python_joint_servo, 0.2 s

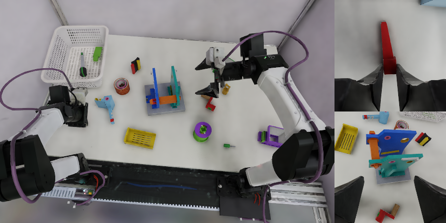R joints 12 87 80 -49 -64 -70, 310 -98 253, 5 93 -37, 97 5 25, 85. L joints 17 69 29 -26 6 16, 216 361 19, 44 1 -90, 1 -100 -1, 20. Camera -122 -14 829, 46 2 -89, 7 -100 1
right.servo_j([0.213, 1.525, 1.390, -0.854, -1.113, -1.218])
right.gripper.move(0.085)
left.servo_j([0.296, 1.200, 0.501, -0.453, 0.104, 0.277])
left.gripper.move(0.020)

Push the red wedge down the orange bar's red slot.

left.servo_j([0.290, 1.173, 0.549, -0.529, 0.097, 0.274])
left.gripper.move(0.000)
